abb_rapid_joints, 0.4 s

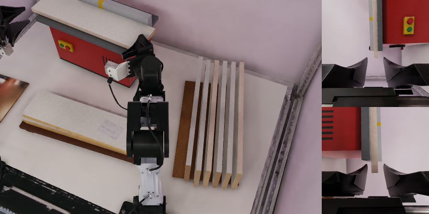R joints 17 97 49 49 -26 -89, 466 -112 242, 72 69 1, -1 -1 100, 47. L joints 20 101 56 39 75 95, 466 319 241, 58 -82 -1, 0 1 -100, 47. Camera -309 -439 1073, 55 18 -82, 31 -95 0
T_ROB_R: MoveAbsJ [17.5,97.3,49.4,48.5,-25.9,-89.4], vmax, fine, tool0;
T_ROB_R: g_MoveTo 46.9;
T_ROB_L: MoveAbsJ [20.3,101.4,56.5,39.3,75.4,95.4], vmax, fine, tool0;
T_ROB_L: g_MoveTo 47.2;

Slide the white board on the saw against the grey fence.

T_ROB_R: MoveAbsJ [17.5,97.3,49.2,48.5,-25.7,-89.4], vmax, fine, tool0;
T_ROB_R: g_MoveTo 47.0;
T_ROB_L: MoveAbsJ [10.0,88.0,40.7,44.5,58.4,92.1], vmax, fine, tool0;
T_ROB_L: g_MoveTo 46.7;
